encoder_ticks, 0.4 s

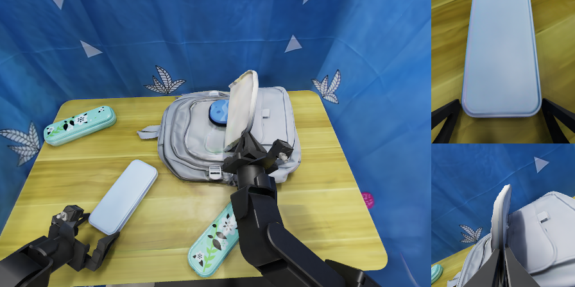R joints 5 8 52 -116 -29 -54 -9, 459 -43 180, 100 3 -5, 0 -88 -48, 5. L joints -44 -27 19 109 22 -32 -29, 277 327 22, 58 -28 -77, -44 -90 -1, 100. Torso joints 58. Base. Camera 217 24 558, 50 1 -87, 1 -100 -1
2103,2142,2639,733,1724,1439,1945,5,1544,1741,2269,3293,2303,1685,1722,100,58,0,0,2048

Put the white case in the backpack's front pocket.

2103,2142,2639,733,1724,1439,1945,0,1566,1744,2257,3292,2303,1690,1707,100,58,0,0,2048
